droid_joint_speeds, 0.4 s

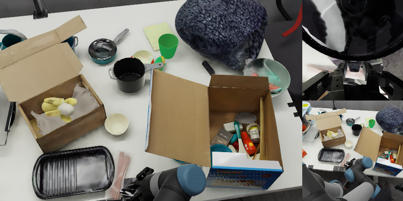R joints -217 -100 154 -133 -57 -293, 336 85 24, 21 53 -82, -95 31 -4, 32. Camera 3 67 1052, 54 -7 -84, -12 -99 0

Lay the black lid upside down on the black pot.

[0.63, 0.10, -0.15, -0.30, -0.73, 0.70, 0.62]
